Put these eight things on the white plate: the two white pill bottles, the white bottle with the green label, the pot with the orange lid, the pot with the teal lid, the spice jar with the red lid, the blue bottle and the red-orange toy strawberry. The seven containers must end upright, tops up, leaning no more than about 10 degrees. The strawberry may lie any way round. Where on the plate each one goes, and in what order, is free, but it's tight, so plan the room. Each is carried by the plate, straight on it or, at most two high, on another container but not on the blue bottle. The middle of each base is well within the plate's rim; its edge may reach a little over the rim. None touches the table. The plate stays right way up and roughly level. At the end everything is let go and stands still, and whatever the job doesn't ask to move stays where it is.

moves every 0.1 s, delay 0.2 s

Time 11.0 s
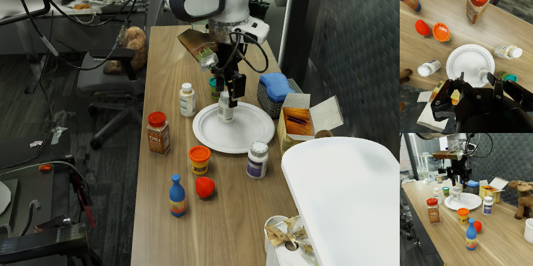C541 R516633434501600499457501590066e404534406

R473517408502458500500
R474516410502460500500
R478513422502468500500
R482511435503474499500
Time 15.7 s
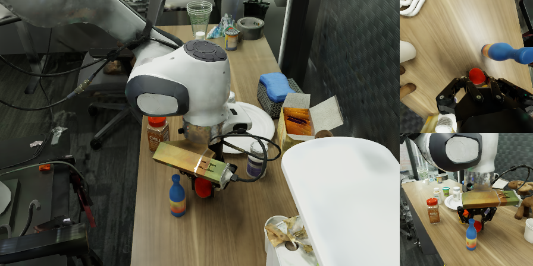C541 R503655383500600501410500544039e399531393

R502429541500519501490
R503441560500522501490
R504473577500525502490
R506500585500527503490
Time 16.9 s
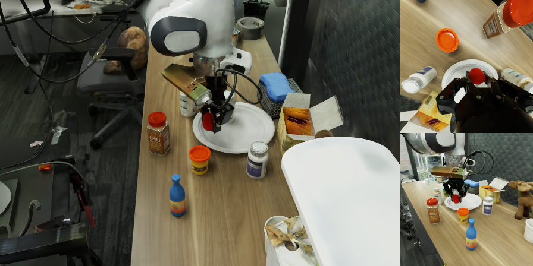C541 R508648430500600502441499581039e402533404

R506494497498503500490
R505495497498503500490
R503497497
R500499498
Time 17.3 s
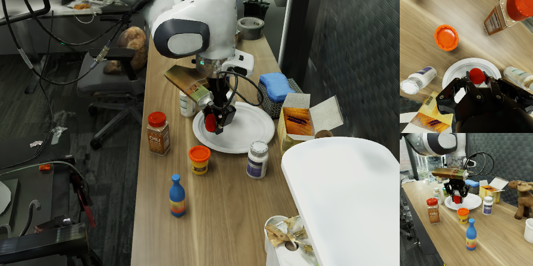C541 R509648430501600501443499582039e403533404

R499501499
R498501500
hold
hold
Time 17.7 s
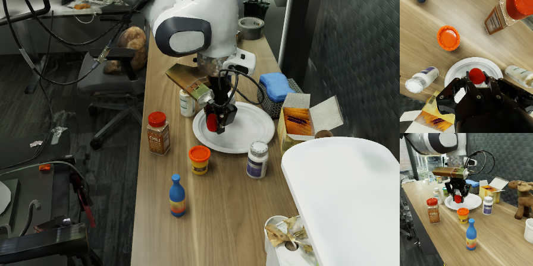C541 R510648429501600500445501583039e403534404

hold
hold
hold
R500508500
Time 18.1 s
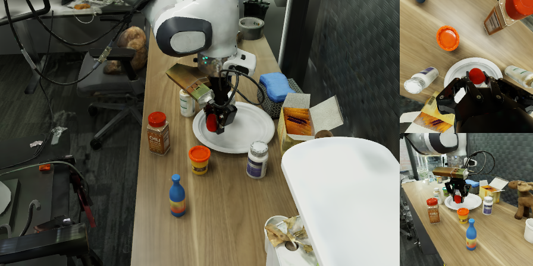C541 R510648429500600500445500583039e404534404

R499517499
R500522500
R501523500
R502517500
R502510500
R502504500
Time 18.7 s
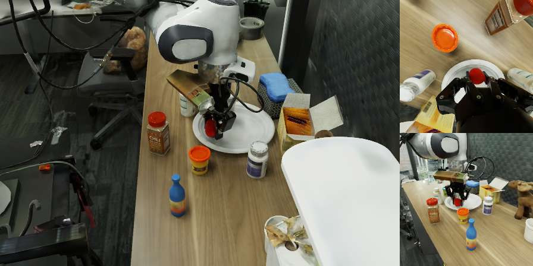C541 R509653429498600500444499583039e406535405

R502501500501500497490
R502500500501500497490
R502500500
hold
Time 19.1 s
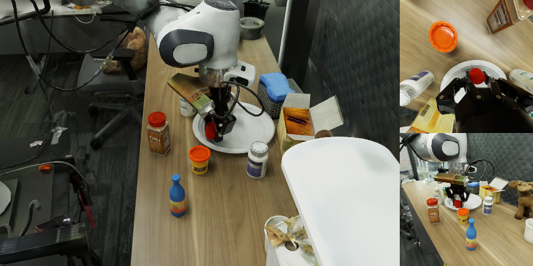C541 R509655429498600500444499583039e407536405

hold
R497500500
R497499500
R498498500
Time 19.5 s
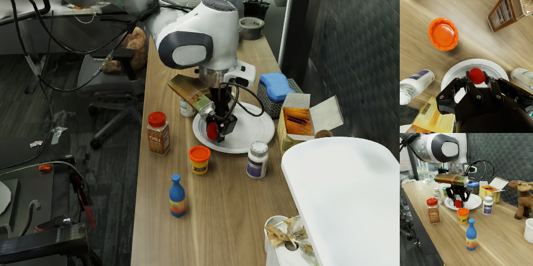C541 R510655429500600500444500583039e407536405

R498498500
R498498500
R499498500
hold
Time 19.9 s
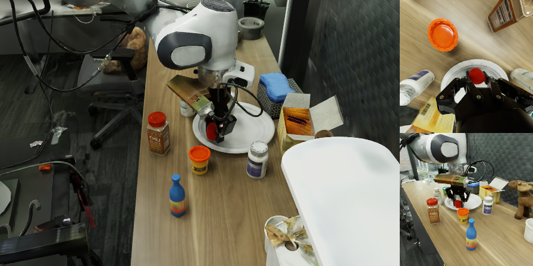C541 R510655429500600500444500583039e406536404

hold
hold
R500500500500500500514
R500500500500500500514
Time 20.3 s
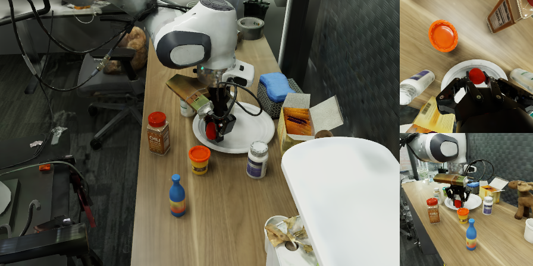C541 R510655429500600500444500583039e406535404

R500487500500500500514
R500473500500500500508
R500452510
R499437519
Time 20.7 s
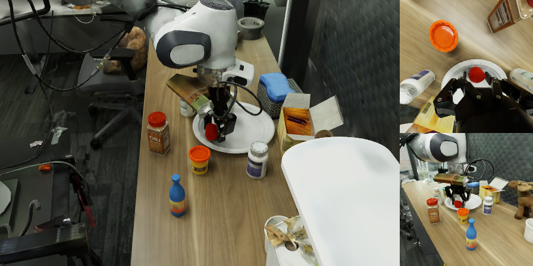C541 R510654429501600500444500583053e405535404

R501438545
R502447567
R504467586
R506484593500501503500
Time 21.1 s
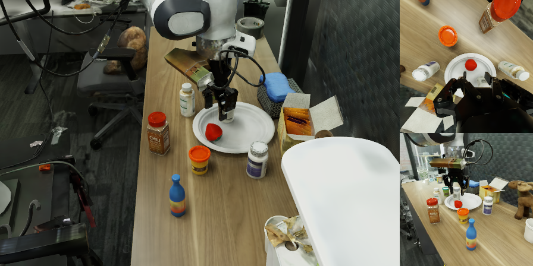C541 R510637435503600500444501583053e400532405

R510502593499501503500
R514515590499501503500
R516530568498501503500
R517540548497502503500
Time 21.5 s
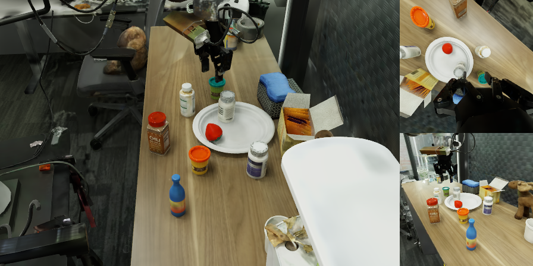C541 R509629463502600502443500582053e402534412

R516534524497502502500
R514522510497502501500
R513510504
R511503502
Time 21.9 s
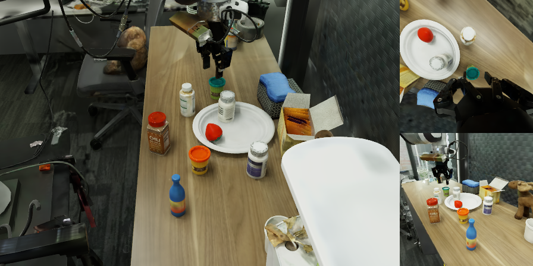C541 R510638478500600502443499582053e409541418

R509501502
R507503501
R505504501
R503505501
